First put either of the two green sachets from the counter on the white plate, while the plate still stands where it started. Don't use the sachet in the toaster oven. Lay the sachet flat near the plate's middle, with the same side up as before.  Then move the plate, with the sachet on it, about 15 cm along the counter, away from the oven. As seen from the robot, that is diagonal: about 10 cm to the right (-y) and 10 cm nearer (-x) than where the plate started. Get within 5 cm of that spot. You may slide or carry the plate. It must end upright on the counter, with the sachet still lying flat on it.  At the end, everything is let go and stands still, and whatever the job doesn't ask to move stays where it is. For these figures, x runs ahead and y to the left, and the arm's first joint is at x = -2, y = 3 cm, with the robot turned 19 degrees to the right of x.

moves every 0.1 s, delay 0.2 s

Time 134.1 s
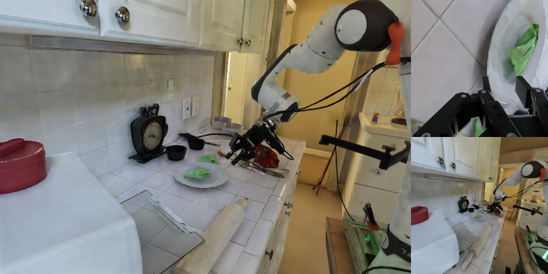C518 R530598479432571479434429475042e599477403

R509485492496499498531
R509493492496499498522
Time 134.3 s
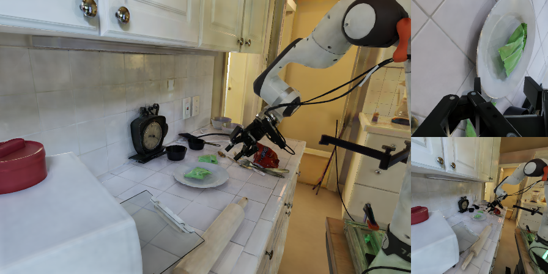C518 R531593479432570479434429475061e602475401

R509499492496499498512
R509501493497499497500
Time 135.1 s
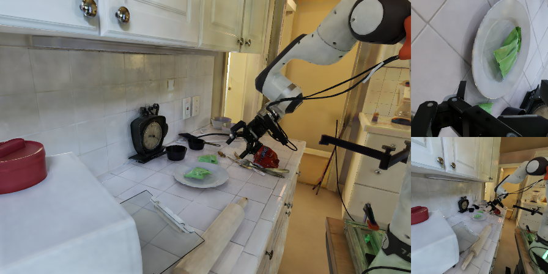C518 R532590478433571478434429476087e604474400

hold
hold
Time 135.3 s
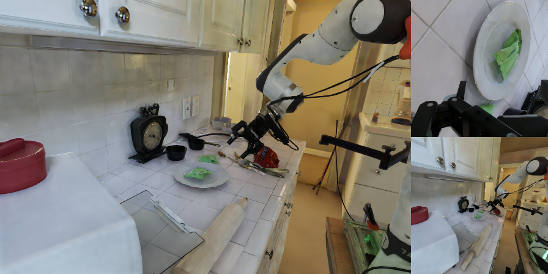C518 R533590478433571477433429477087e604474399

hold
hold
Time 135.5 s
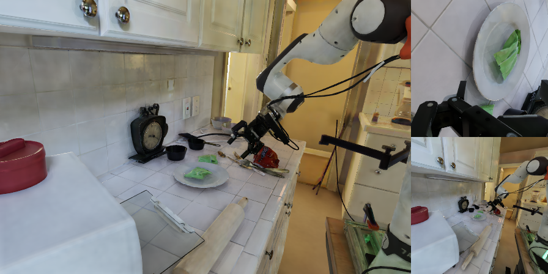C518 R533590477433571477433429477087e604474399

hold
hold
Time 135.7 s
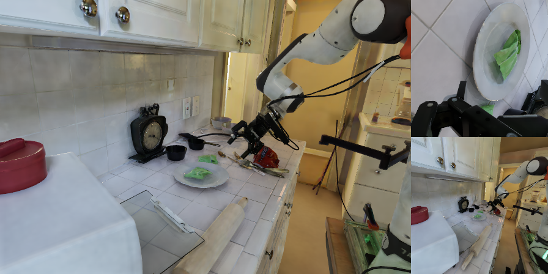C518 R533590477433571476433429477087e604474399

hold
hold
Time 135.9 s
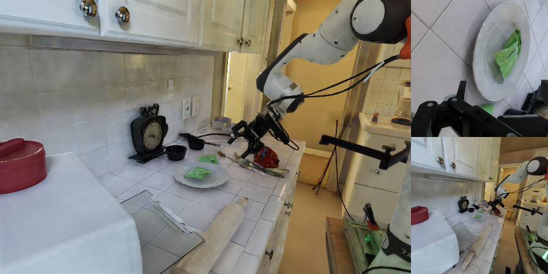C518 R533590477433571476433429477087e604474399

hold
hold
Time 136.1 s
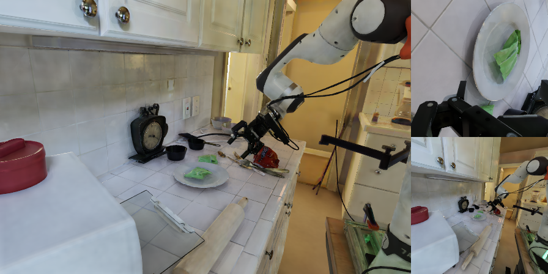C518 R533590477433571476433429477087e604474399

hold
hold
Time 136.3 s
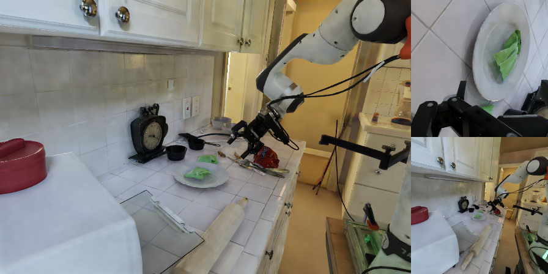C518 R533590477433571476433429477087e604474399

hold
hold
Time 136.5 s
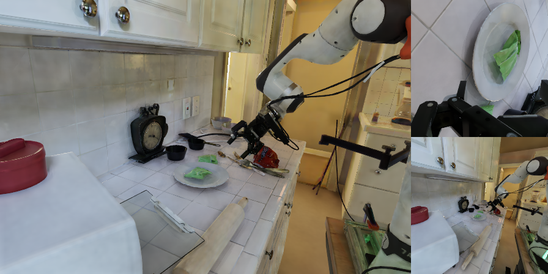C518 R533590477434571476433429477087e604474399

done
